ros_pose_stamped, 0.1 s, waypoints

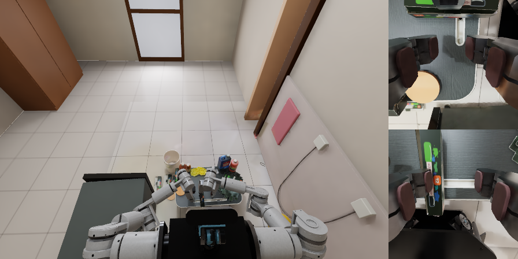R 440 -85 58, 0 0 -100, 2 -100 0, 83. L 430 30 67, 0 -19 -98, -100 -1 0, 57. Camera -86 66 1549, 65 -3 -76, -3 -100 2
right_pose: {position: {x: 0.4397, y: -0.0854, z: 0.0582}, orientation: {x: 1.000, y: 0.008, z: 0.000, w: 0.001}}
right_gripper: {position: 0.0832}
left_pose: {position: {x: 0.4301, y: 0.0300, z: 0.0674}, orientation: {x: 0.707, y: -0.701, z: 0.066, w: 0.067}}
left_gripper: {position: 0.0574}

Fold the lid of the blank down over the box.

right_pose: {position: {x: 0.4393, y: -0.0852, z: 0.0572}, orientation: {x: 1.000, y: 0.005, z: -0.001, w: 0.004}}
right_gripper: {position: 0.0830}
left_pose: {position: {x: 0.4299, y: 0.0298, z: 0.0669}, orientation: {x: 0.706, y: -0.703, z: 0.061, w: 0.067}}
left_gripper: {position: 0.0562}
